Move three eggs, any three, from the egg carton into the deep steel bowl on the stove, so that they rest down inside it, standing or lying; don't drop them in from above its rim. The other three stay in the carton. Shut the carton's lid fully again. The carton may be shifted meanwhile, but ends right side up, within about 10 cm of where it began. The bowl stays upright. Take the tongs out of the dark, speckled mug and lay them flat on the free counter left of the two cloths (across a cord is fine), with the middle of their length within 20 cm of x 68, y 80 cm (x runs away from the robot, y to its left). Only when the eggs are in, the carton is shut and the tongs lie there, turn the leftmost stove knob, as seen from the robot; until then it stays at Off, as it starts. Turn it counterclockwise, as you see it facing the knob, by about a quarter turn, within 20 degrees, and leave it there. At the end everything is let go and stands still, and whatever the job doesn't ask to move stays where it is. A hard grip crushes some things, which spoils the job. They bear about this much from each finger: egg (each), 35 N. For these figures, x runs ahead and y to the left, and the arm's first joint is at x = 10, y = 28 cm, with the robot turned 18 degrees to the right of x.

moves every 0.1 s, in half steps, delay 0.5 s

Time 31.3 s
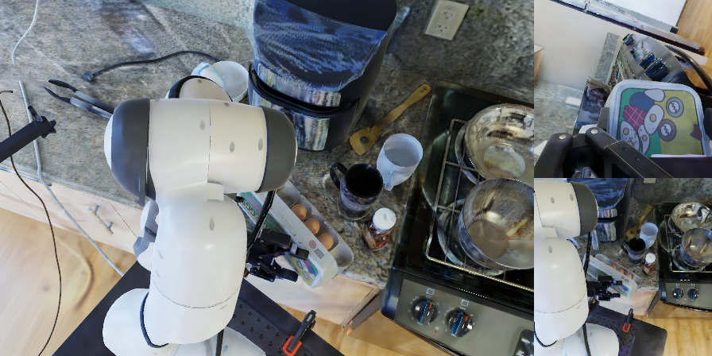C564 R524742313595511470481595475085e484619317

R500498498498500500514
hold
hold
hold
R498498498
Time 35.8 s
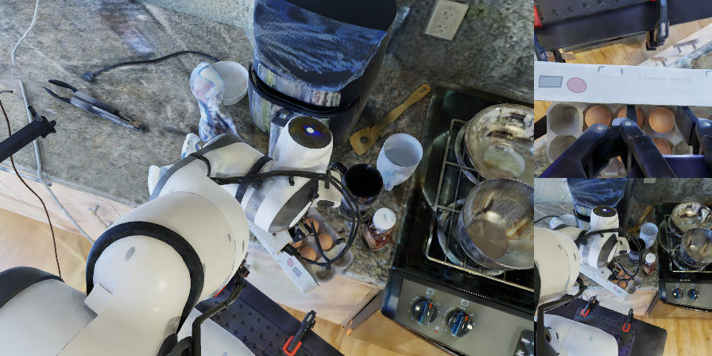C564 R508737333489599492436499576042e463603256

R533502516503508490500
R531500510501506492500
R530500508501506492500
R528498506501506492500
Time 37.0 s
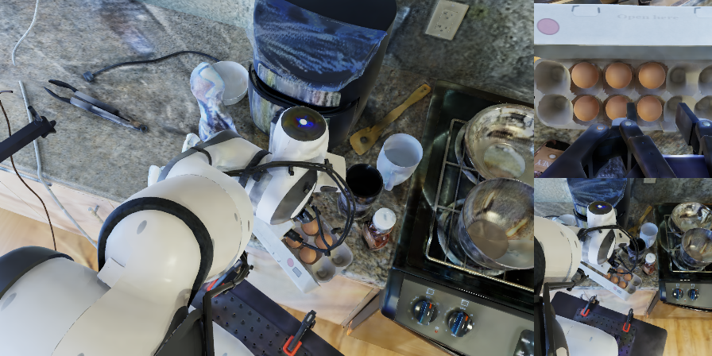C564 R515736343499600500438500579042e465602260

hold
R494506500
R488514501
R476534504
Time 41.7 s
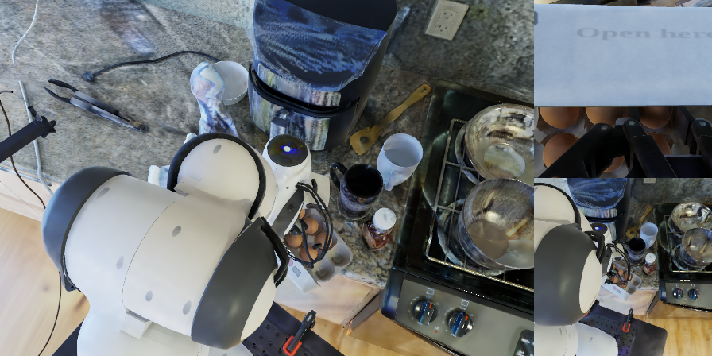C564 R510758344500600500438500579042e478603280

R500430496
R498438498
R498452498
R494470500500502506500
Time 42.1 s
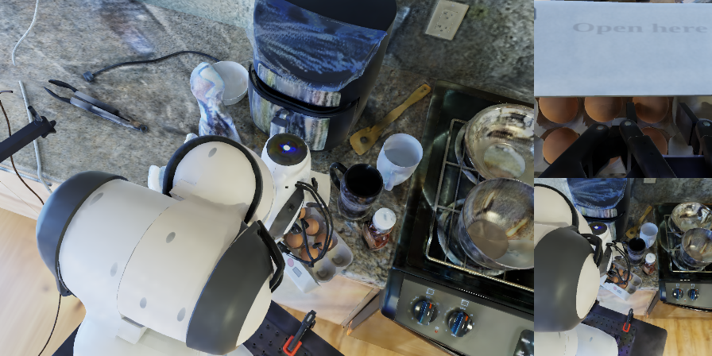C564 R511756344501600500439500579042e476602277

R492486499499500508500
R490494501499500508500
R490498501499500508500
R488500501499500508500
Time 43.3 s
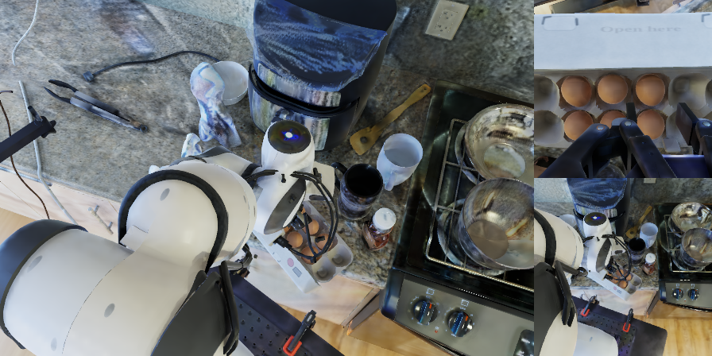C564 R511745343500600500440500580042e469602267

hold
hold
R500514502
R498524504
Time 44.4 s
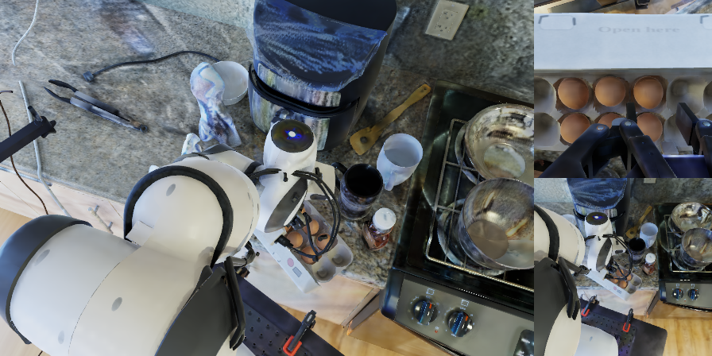C564 R511748344499600499439500579042e471602270

R504526506
R503524508
R503522508
R504520506
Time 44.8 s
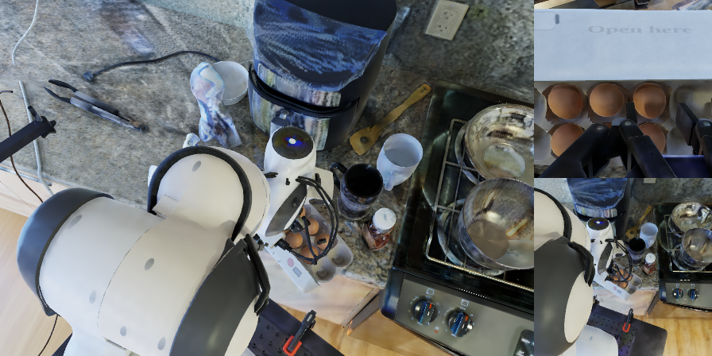C564 R510754344498600499439499579042e475602275

R504518506
R506514506
R506510506500500494500
R506508506500500494500
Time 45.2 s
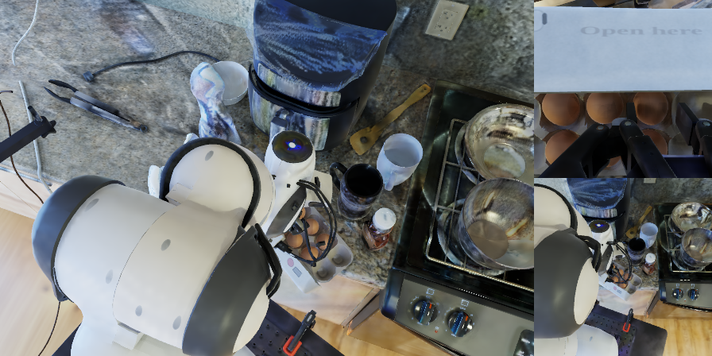C564 R510756344497600499439499579042e477603278

R506506506502500494500
R506506506
R504506504
R502506500
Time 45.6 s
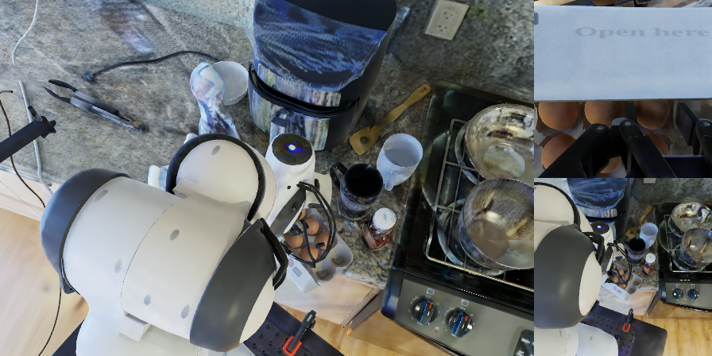C564 R510758344497600499439499579042e478603280

R500504498
hold
hold
hold
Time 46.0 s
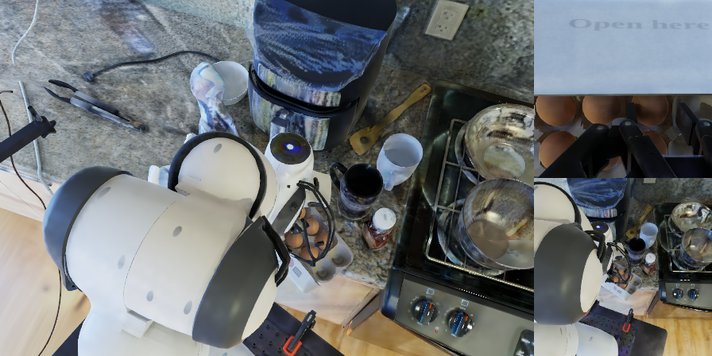C564 R511758345499600500438500579042e478603281

hold
hold
hold
hold
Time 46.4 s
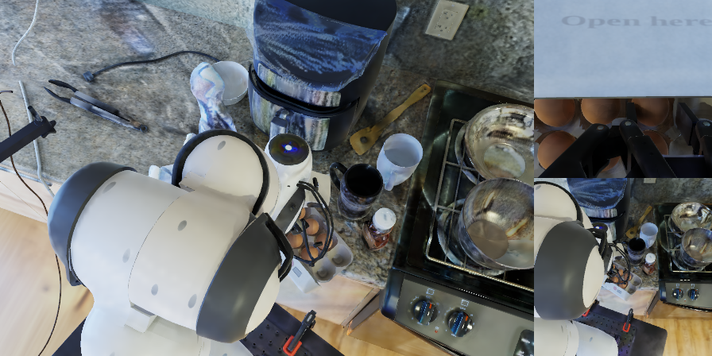C564 R511759345500600500439500579042e479603282

hold
hold
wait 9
R500500500498500500492
R500500500498500500492
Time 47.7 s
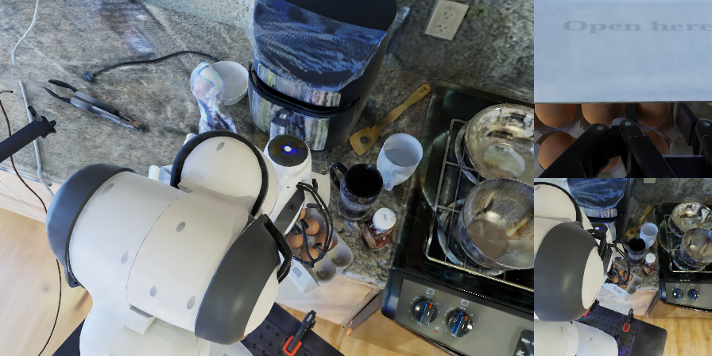C564 R511759345500600500439500579042e479603281

R500500500498500500494
hold
hold
hold
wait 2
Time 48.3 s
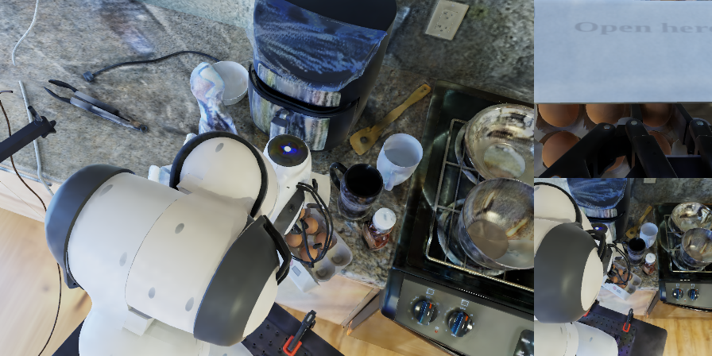C564 R511758345500600500439500579033e478603281

hold
hold
hold
R502500504
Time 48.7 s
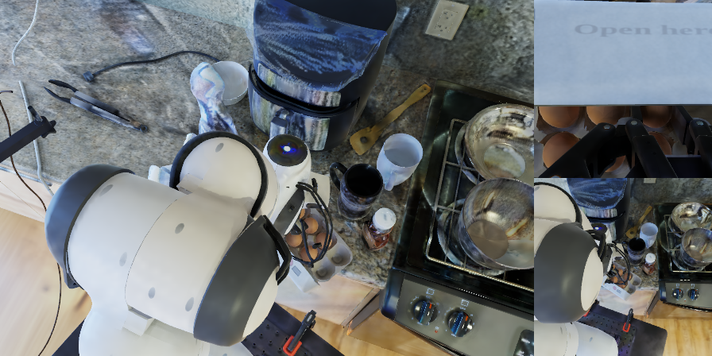C564 R511759344500600500439500579033e478603281

R502500504
R502500504
hold
hold
hold
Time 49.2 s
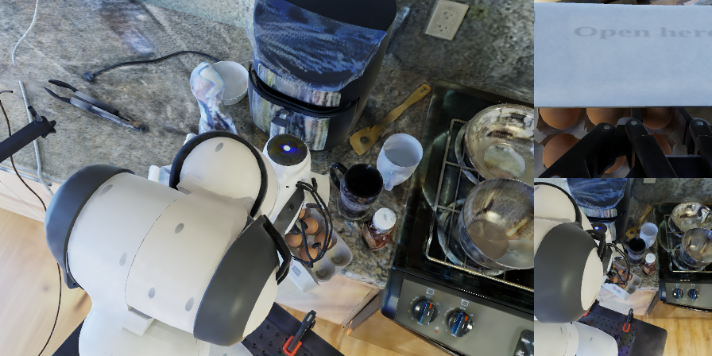C564 R511759344500600499439501579033e478603281

R500502500502500500506
R500502500502500500506
hold
hold
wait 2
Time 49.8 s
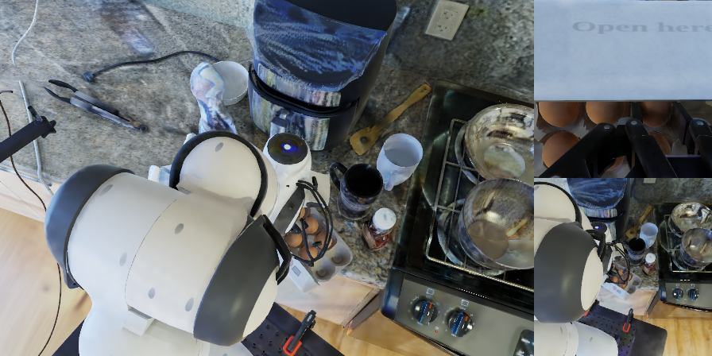C564 R511758345500600499439501579035e478603281

hold
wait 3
R500500498500500500493
R500500498500500500493
R500498498500500500495
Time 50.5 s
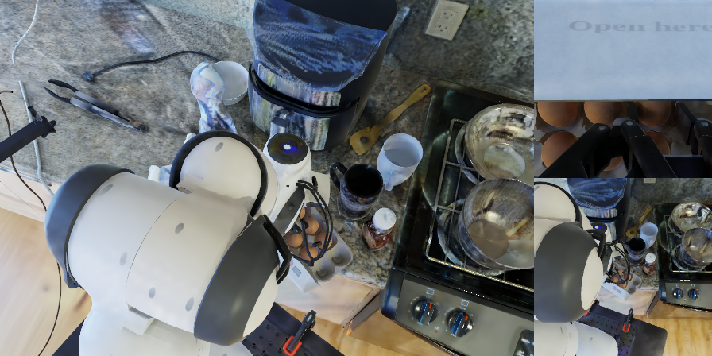C564 R511758345500600500439500579040e478603281

hold
hold
hold
hold
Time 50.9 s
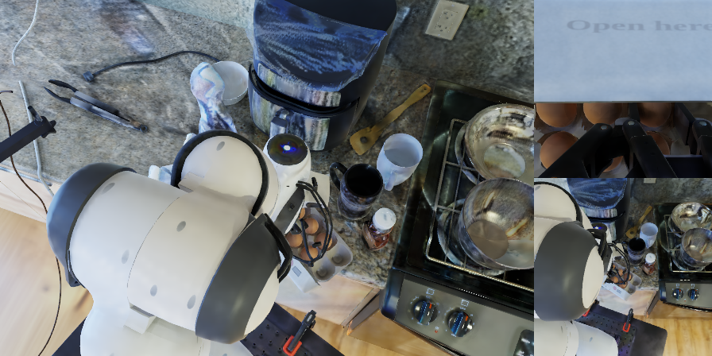C564 R511759345500600500439500579033e479603281

hold
hold
hold
hold
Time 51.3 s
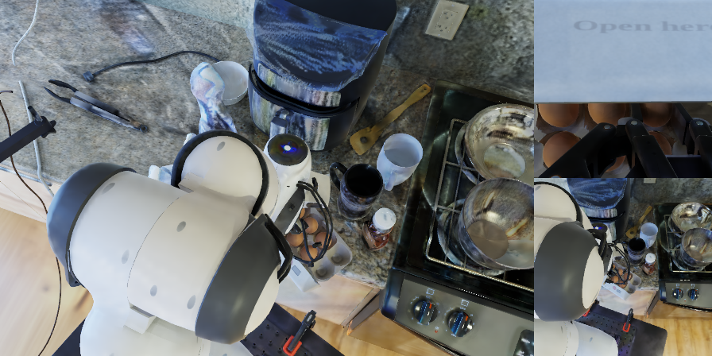C564 R511759345500600500439500579033e479603281

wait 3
R500492500
R500484500
R500464502
R502446502
R502438504
R502434504
R502446504
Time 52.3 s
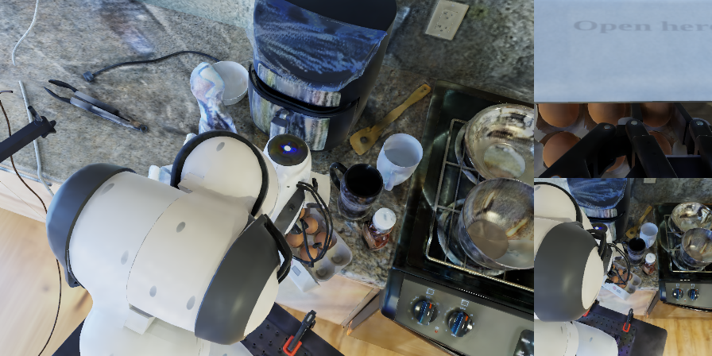C564 R511759345500600500439500579033e478603280

R500460504
R500474504
R500486502
R500492502
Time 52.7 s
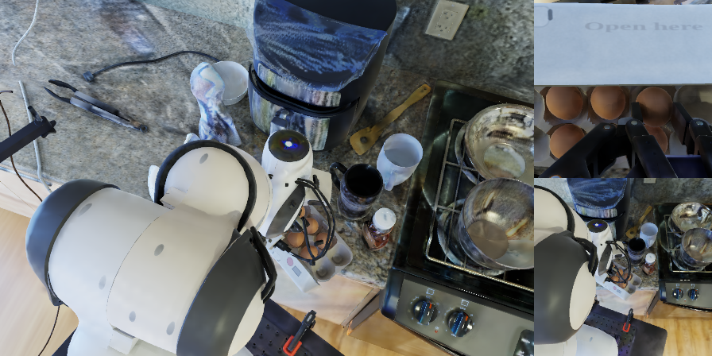C564 R511752344500600500439500579033e474602275

R500496502
R500496502
R500496502
R500496502
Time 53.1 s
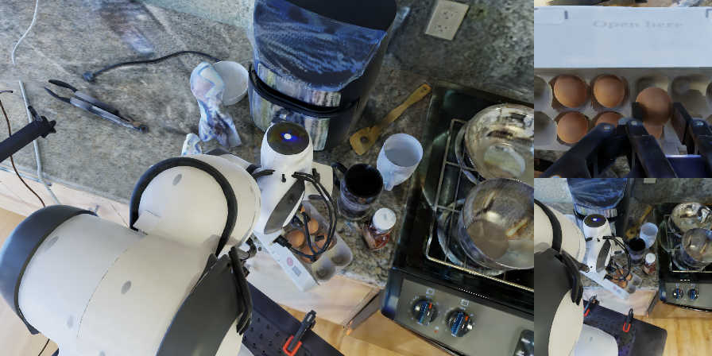C564 R511748345501600501439500579033e471602270

R502494504
R502494506
R502496506
R502498504
hold
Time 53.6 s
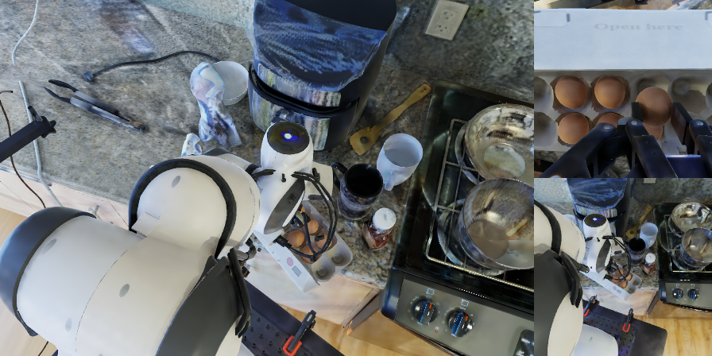C564 R511748344500600500439500579033e471602270

hold
hold
R504486498
R510468499
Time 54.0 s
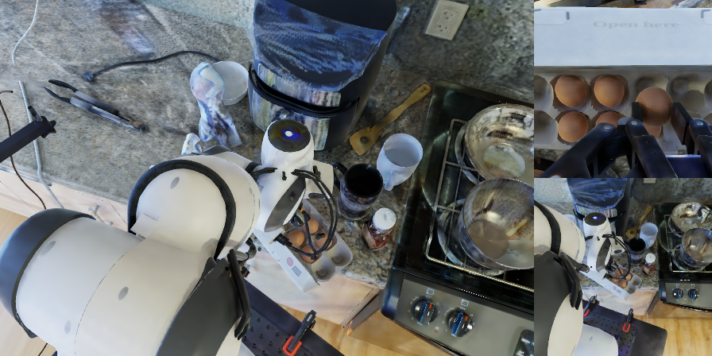C564 R511747345500600500439500579033e471602270

R524420498
R536378496
R551348493
R563334488
R589358482
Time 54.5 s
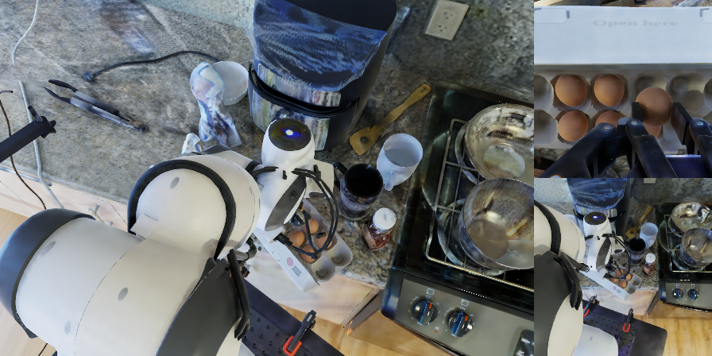C564 R512745345500600499439501579033e469602266

R614390477
R650438474
R678474472494500496500
R696500471492500497500
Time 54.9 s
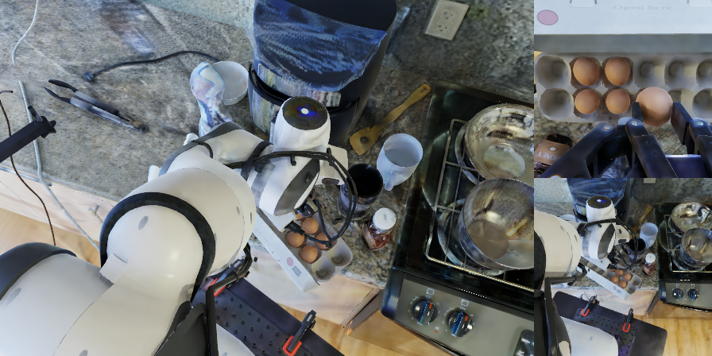C564 R517728345499600499439500579033e465603259

R706514473490500497500
R710520478490498497500
R714520482490498497500
R716520484490498495500
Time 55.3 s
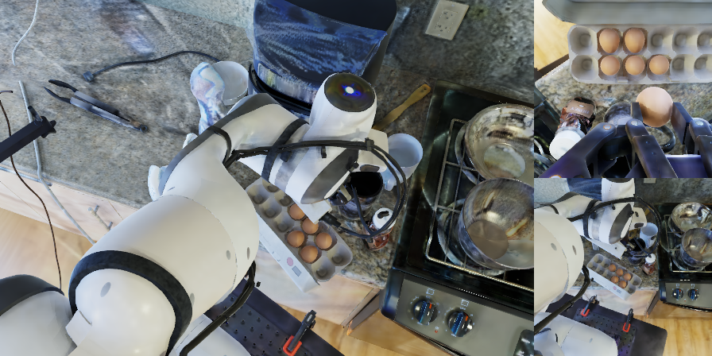C564 R534712343499600504439496579033e464603255

R716518484490498497500
R714518484490498497500
R709518486492500499500
R705518489
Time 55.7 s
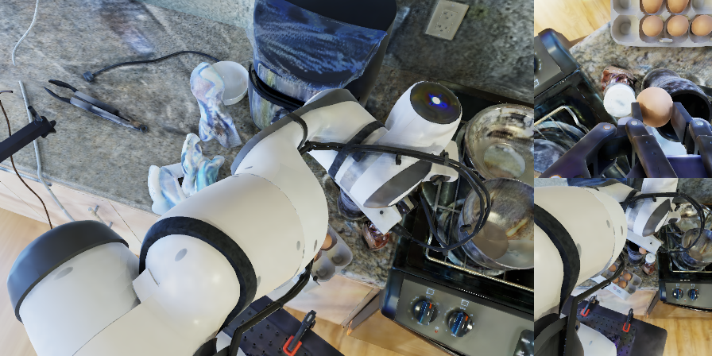C564 R561711338498600504439496579033e475602265

R701520491
R679520494
R659522494
R620522498
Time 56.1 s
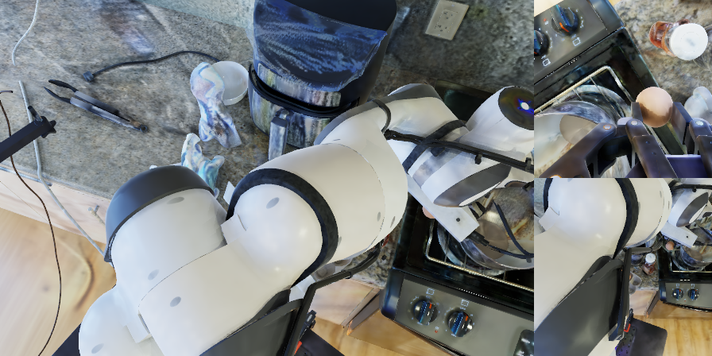C564 R589711334501600502439499579033e491605277

R590518500
R558516502
R536514500
R522512499
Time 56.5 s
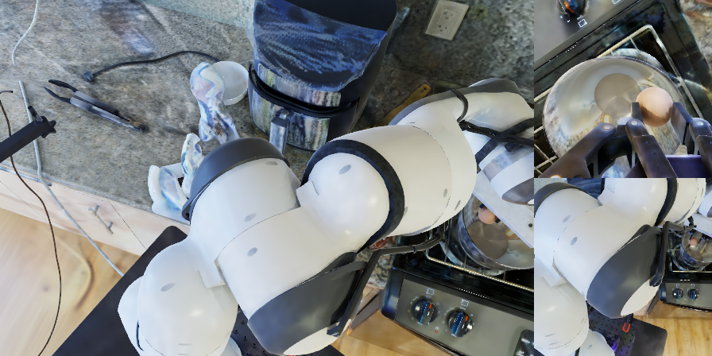C564 R614712332500600501439499579033e505612287

R516512497
R514514495
R512514495
R510514495
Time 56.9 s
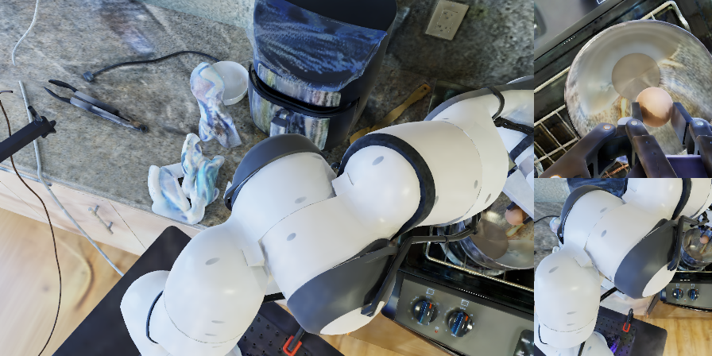C564 R623712332500600500439500579033e513617291

R508512499
R506506502
R502500504
R500498504
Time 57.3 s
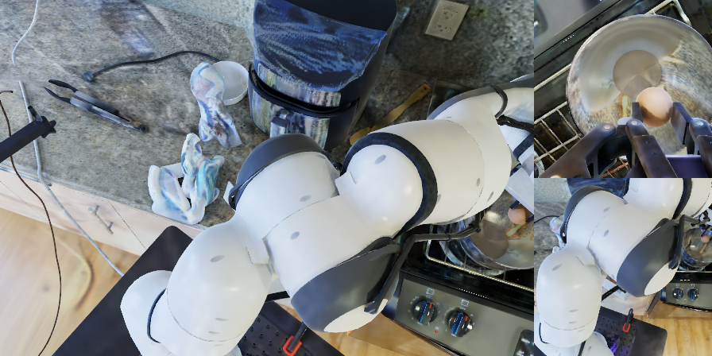C564 R624713332500600500439500579033e514618292

hold
hold
hold
hold
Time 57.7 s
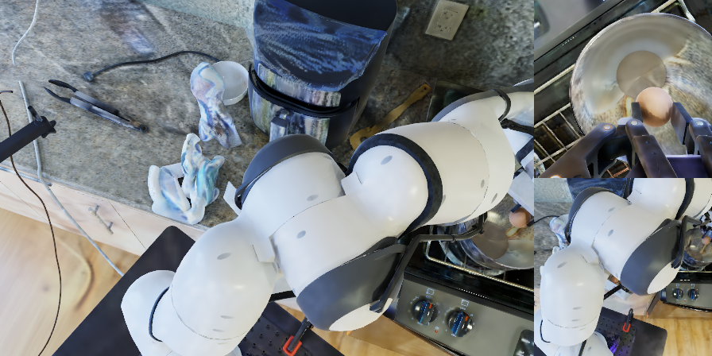C564 R625714332500600499439500579033e516619292

R496510498
R496522498
R490554497
R486586495
R484616495
R484632493
R488634495
R492628495
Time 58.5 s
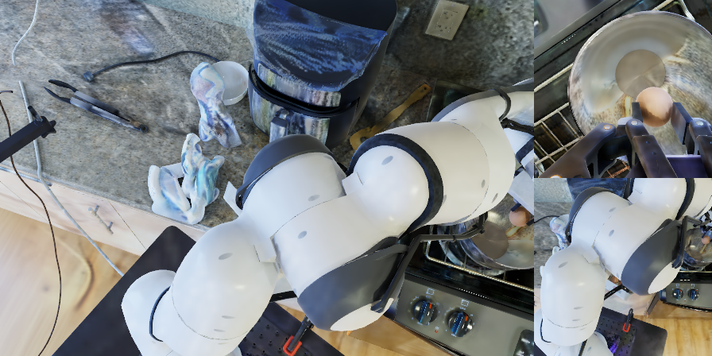C564 R625717332499600499439500579033e516620293

R496600498
R498572498
R500546500
R500530500
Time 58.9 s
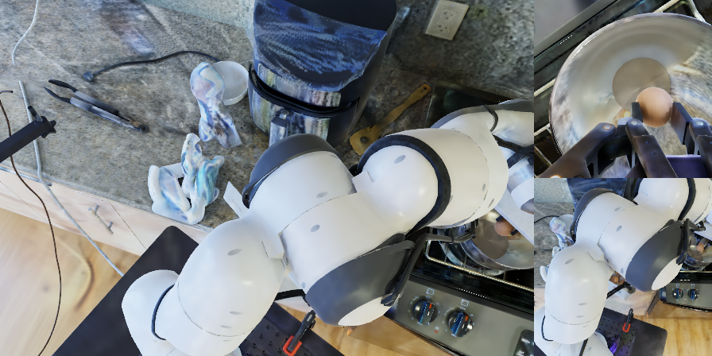C564 R623733331499600499439500580033e519622294

R498518500
R498514500
R498510500502498498509
R498508500502498498509
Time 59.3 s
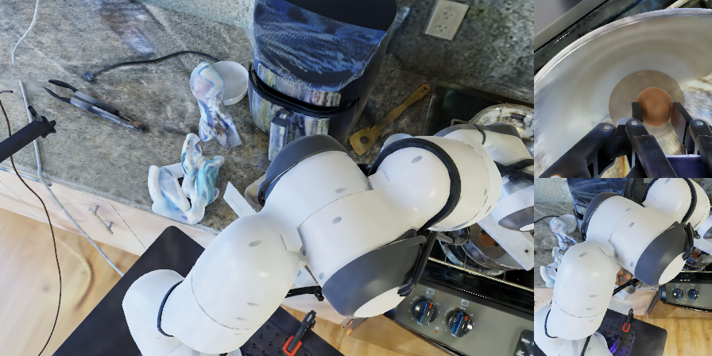C564 R623746331499600499439500580033e522626297

R498508498502498498507
R498508498
R496508498
R496506500
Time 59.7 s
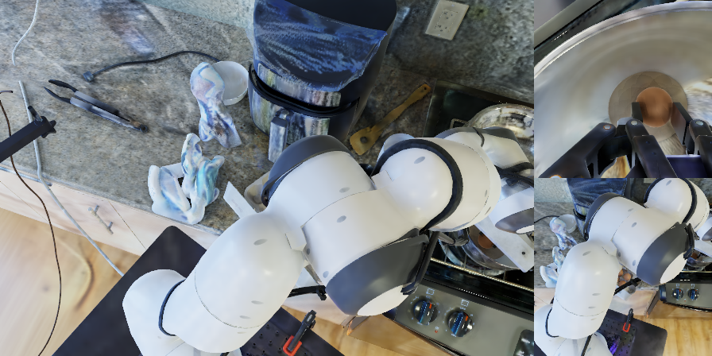C564 R623748331499600499439500580035e523627297

R496502500
hold
hold
hold
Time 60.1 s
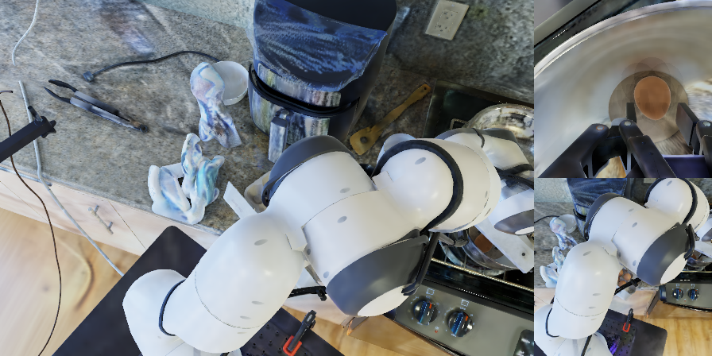C564 R623749331500600500439500579042e523627297

hold
hold
hold
hold
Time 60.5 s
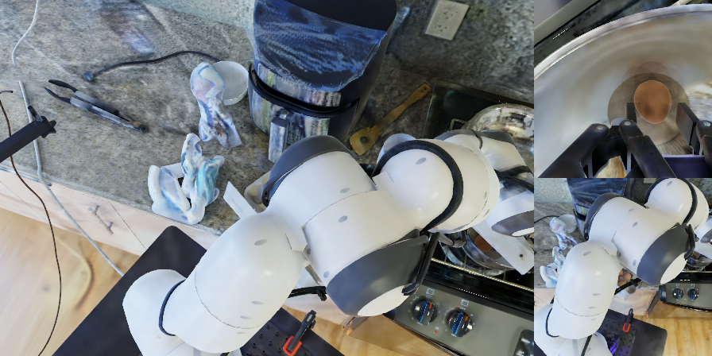C564 R623749331500600500439500579042e523627297

hold
R500488500
R498478500
R498446500
R496416498
R490370497
R486336493
R444354492494500502500
R402388490492500501500
R348440488490502501500
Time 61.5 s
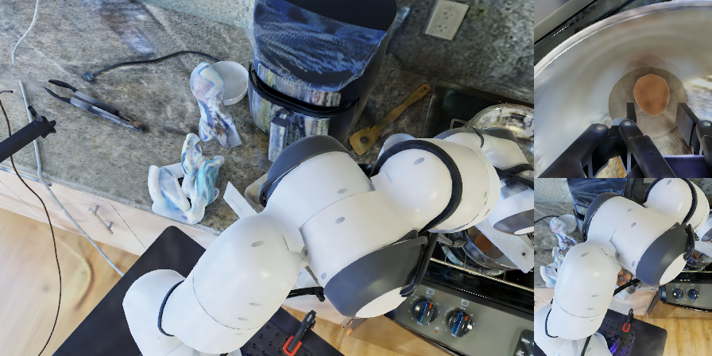C564 R623744332501600502439499579042e521624295

R310478488490504503500
R289498484490504501500
R285500484492504497500
R287498484494504496500
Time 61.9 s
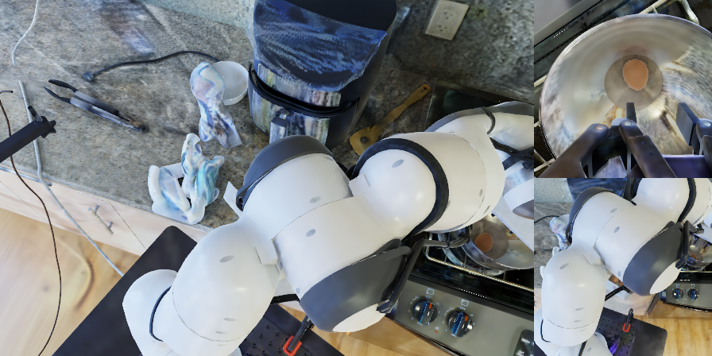C564 R619722333501600504438497578042e512617290

R289494484494504494500
R293494484496504494500
R297494485496504494500
R321514484497504492500
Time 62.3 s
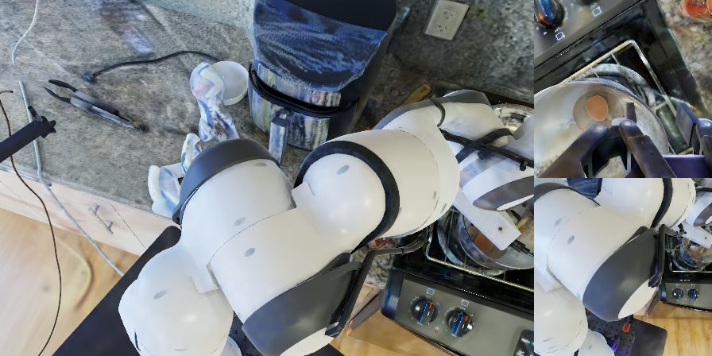C564 R588720335497600502437497578042e494607280

R345534484497504492500
R391574485497504492500
R425606487497506492500
R457614489496506494500
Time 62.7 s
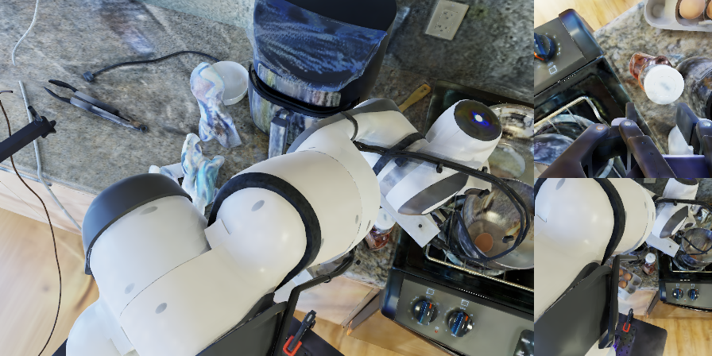C564 R560721335496600501437497578042e479602270

R474612494496506496500
R490586501496504496500
R499562508496504498500
R505536510
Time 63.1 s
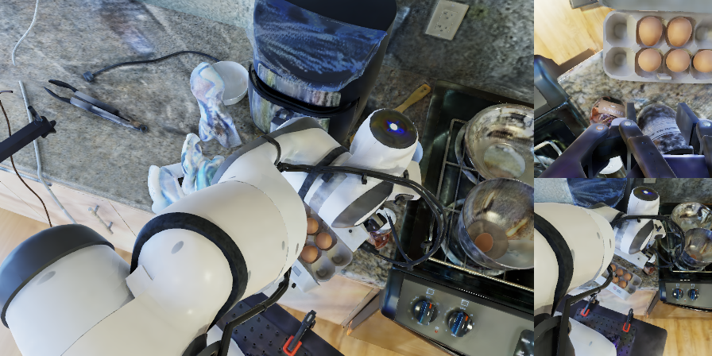C564 R539729334497600501437497577042e469602262

R507516512
R509506513
R509502513
R509500513
